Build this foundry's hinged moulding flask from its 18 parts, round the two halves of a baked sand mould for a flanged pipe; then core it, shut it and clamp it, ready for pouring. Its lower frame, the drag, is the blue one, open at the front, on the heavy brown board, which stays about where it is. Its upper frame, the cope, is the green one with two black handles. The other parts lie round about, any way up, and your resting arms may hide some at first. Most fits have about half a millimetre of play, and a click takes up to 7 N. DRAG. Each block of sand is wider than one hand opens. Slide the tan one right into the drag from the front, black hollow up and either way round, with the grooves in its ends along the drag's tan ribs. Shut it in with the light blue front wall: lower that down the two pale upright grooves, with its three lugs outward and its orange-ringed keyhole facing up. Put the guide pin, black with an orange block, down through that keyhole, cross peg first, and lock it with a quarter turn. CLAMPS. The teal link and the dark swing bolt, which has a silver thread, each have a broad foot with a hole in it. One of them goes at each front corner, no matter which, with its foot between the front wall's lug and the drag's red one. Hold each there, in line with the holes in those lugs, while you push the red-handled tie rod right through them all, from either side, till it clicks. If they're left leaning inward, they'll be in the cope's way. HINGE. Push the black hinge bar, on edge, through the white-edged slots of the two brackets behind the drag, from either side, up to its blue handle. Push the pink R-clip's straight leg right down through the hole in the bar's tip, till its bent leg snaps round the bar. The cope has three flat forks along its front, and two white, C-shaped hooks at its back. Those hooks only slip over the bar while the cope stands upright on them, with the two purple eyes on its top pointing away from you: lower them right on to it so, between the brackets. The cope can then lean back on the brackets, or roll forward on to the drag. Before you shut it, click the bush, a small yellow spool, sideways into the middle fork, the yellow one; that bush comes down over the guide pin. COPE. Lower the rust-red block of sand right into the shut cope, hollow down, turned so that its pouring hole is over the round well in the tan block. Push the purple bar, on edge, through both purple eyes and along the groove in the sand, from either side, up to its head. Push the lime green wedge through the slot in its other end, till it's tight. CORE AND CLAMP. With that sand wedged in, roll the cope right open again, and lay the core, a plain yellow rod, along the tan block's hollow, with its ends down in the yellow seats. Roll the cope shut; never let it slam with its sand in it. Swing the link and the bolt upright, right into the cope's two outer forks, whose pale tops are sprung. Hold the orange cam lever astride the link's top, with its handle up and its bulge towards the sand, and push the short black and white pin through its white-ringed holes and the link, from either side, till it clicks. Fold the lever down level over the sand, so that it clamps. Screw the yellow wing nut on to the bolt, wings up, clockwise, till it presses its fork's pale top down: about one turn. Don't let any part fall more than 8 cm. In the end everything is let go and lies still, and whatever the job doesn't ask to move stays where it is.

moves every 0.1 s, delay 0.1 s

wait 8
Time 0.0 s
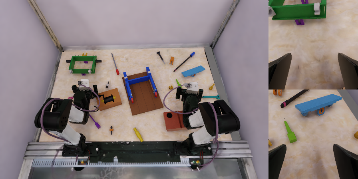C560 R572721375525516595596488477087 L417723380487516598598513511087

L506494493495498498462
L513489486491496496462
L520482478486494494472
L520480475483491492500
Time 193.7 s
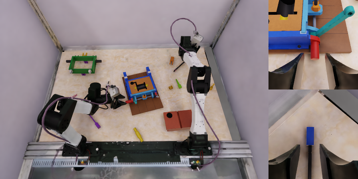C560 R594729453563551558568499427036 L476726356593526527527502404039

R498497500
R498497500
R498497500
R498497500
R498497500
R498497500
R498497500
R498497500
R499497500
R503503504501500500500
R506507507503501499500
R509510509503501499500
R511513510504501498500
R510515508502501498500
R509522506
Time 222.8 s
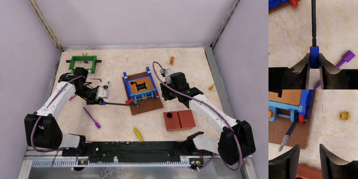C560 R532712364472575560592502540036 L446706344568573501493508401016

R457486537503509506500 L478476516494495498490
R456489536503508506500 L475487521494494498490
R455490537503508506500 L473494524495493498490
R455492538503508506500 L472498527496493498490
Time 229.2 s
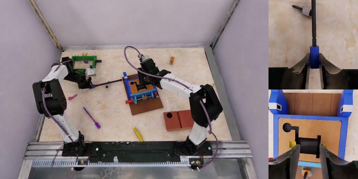C560 R502714386473574562595511528036 L424723380567571519525502403016

L502497502
L502497502
L503498502
L504498502
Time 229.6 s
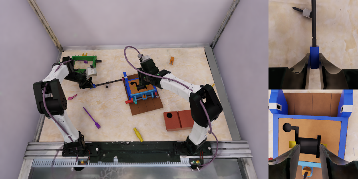C560 R502714386473574562595511528036 L425723381567571519525502403016

L506498502
L507498503
L505497502
L503498501
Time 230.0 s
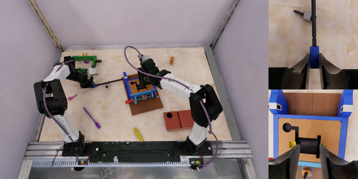C560 R502714386473574562595511528036 L427723382567571520525503403016

L500498500
L499498500
L499498500
L499498500
L499498500
L499498500
L499498500
hold
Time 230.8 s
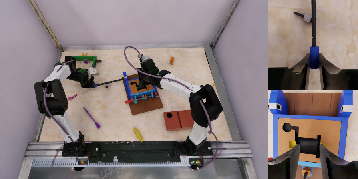C560 R502714386473574562595511528036 L427723382567571520526503403016

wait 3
L505500502
L510500503
L515500504
L519501505
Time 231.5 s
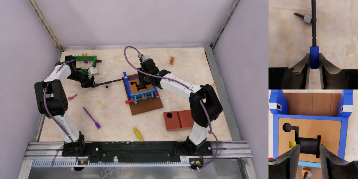C560 R502714386473574562595511528036 L428722382567572520526503403016

L518502505
L516503504
L513504503499499499490
L508504501
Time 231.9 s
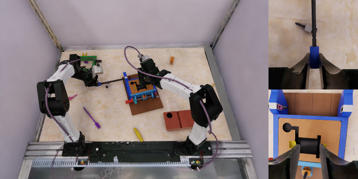C560 R502714386473574562595511528036 L434722384567571520525504403016

L507504501
L508504502
L510504503
L510503503
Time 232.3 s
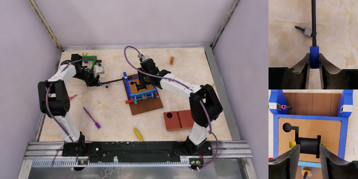C560 R502714386473574562595511528036 L435722384567571520526503403016

L507504502
L504504501
L502504501
L501504501
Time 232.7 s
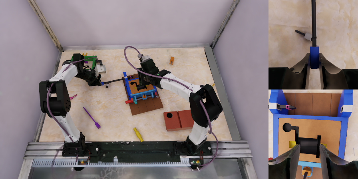C560 R502714386473574562595511528036 L437722384567571520526503403016

L501504501
L501504501
L501504501
L500504501
L499504500
L499504500
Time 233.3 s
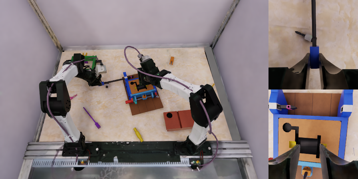C560 R502714386473574562595511528036 L438722384567571521526504403016

L499504500
L499503500
L499503500
L499503500
L499503500
L499503500
L499502500
L499502500
L499502500
L499502500
L500502500
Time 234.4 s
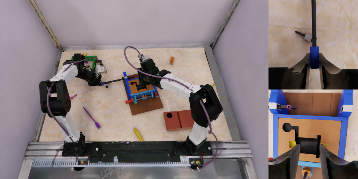C560 R502714386473574562595511528036 L438722384567571521526504403016

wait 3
L505500502
L510500503
L515500504500500499490
L518500505
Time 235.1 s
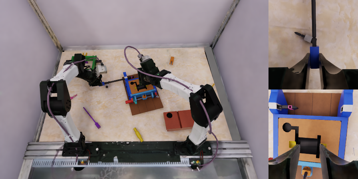C560 R502714386473574562595511528036 L440723385567571520526503403016

L518499505
L517499505
L514498504
L510498503
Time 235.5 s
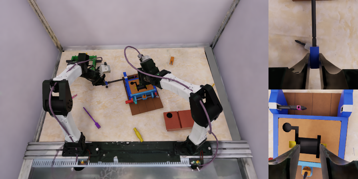C560 R502714386473574562595511528036 L444723386568571520526503403016

L509497503
L510497503
L512497504
L512497504
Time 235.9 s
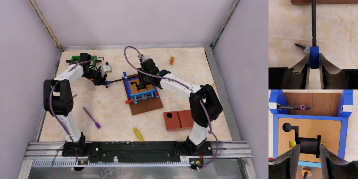C560 R502714386473574562595511528036 L446724386568571521526503404016

L509497504
L507496503
L505496502
L504496502
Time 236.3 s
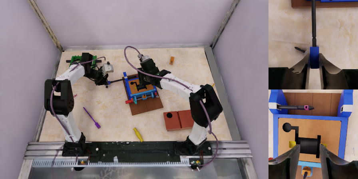C560 R502714386473574562595511528036 L447724387568571521527503404016

L504496502
L504496502
L503496502
L502496502
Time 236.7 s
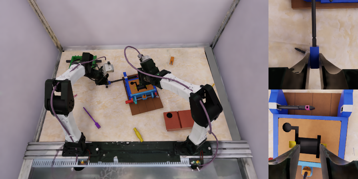C560 R502714386473574562595511528036 L448724387568571520526503404016

L500497501
L500497500
L500497500
L500498500
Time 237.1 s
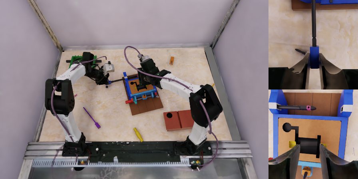C560 R502714386473574562595511528036 L449723387568571520526503403016

L500498500
L500498500
L500498500
L500498500
L500498500
hold
L500498500
hold
L506498501
L511498503
L516498505
L520498506
L520501506
L519502506
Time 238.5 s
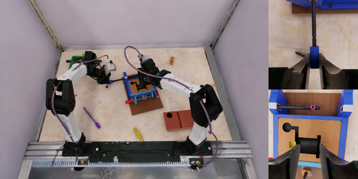C560 R502714386473574562595511528036 L451722388567571520527502404016

L518502506
L514503505
L513503505
L514503505
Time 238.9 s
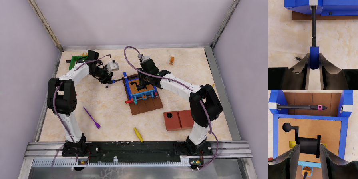C560 R502714386473574562595511528036 L455722388567572521527502404016

L515503505501501500490
L516503506
L513503505
L510503504
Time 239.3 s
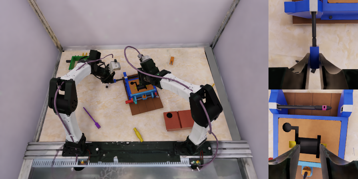C560 R502714386473574562595511528036 L457722389566572521527502404016

L507503503
L506503503
L506503503
L505503503
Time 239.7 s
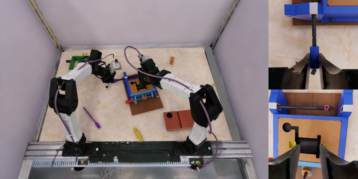C560 R502714386473574562595511528036 L458722389566572521527503404016

L504503502
L501502501
hold
hold
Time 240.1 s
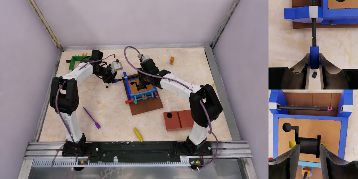C560 R502714386473574562595511528036 L459723390567572520526503404016

hold
L501499501
L503497501
L504496501
L506495502
L506496502
L505497501
L504498501
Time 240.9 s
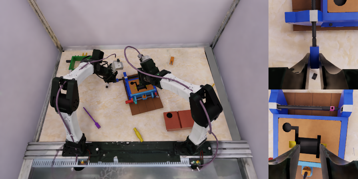C560 R502714386473574562595511528036 L461722390567571520526503404016

L504498501
L505498502
L505498502
L505498502
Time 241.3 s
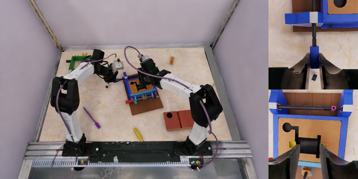C560 R502714386473574562595511528036 L462722391567571520526503404016

L505498501
L506498502
L507498502
L509498502
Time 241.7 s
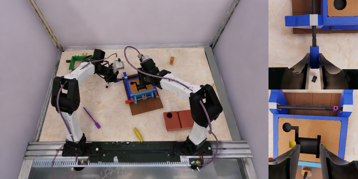C560 R502714386473574562595511528036 L462722391567571520526502404016

L509498503
L507498502
L505498501
L504497501
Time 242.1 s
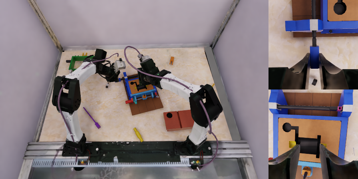C560 R502714386473574562595511528036 L464722391567571520526502403016

L503497501
L503497501
L503497501
L503498501
L503497501
L503498501
L503497501
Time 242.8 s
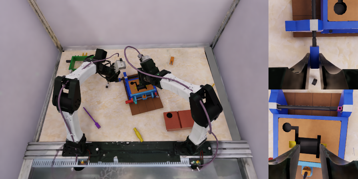C560 R502714386473574562595511528036 L464722391566572520526503404016

L503497501
L503498501
L503498501
L503497501
L506498502
L508499503
L511500504
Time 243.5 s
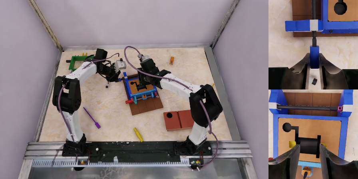C560 R502714386473574562595511528036 L465722391566573520526503404016

L511501504
L509501503
L508501503
L507500503
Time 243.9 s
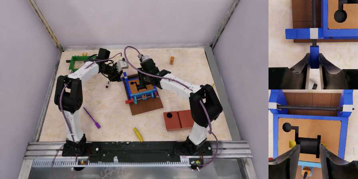C560 R502714386473574562595511528036 L468723392566573520526503404016

L509500503
L509500503
L505500502
L502500501
